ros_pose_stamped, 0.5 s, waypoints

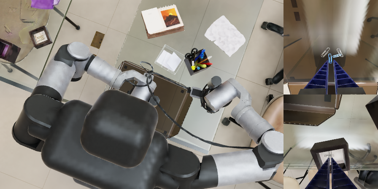R 295 -315 38, 0 0 -100, 100 8 0, 7. L 175 -28 18, 0 0 -100, 1 -100 0, 15. Camera 109 -67 1408, 7 3 -100, 36 -93 -1
right_pose: {position: {x: 0.2955, y: -0.3150, z: 0.0376}, orientation: {x: -0.678, y: -0.735, z: -0.002, w: 0.000}}
right_gripper: {position: 0.0067}
left_pose: {position: {x: 0.1751, y: -0.0280, z: 0.0175}, orientation: {x: 1.000, y: 0.005, z: -0.001, w: 0.002}}
left_gripper: {position: 0.0150}

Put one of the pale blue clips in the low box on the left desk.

right_gripper: {position: 0.0149}
left_pose: {position: {x: 0.1751, y: -0.0280, z: 0.0175}, orientation: {x: 1.000, y: 0.005, z: -0.002, w: 0.002}}
left_gripper: {position: 0.0049}
